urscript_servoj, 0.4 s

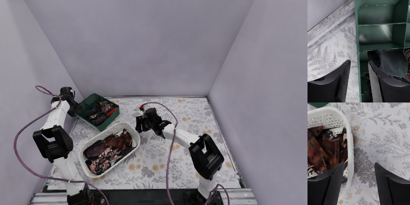R joints 38 108 76 -4 -11 16, 383 43 124, 52 63 -58, 56 -76 -33, 53. L joints 17 125 117 -51 -16 -33, 490 492 141, 40 41 -82, 81 -58 10, 32. Camera -59 -36 854, 67 -2 -74, -2 -100 0
servoj([0.6588, 1.8852, 1.3267, -0.0673, -0.1858, 0.2870]) # right
rq_move(110) # right
servoj([0.3027, 2.1762, 2.0468, -0.8866, -0.2832, -0.5796]) # left
rq_move(166) # left

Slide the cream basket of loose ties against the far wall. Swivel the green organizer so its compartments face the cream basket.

servoj([0.6712, 1.8964, 1.3551, -0.0338, -0.1990, 0.2942]) # right
rq_move(112) # right
servoj([0.3167, 2.1904, 2.0817, -0.8781, -0.3134, -0.5986]) # left
rq_move(167) # left
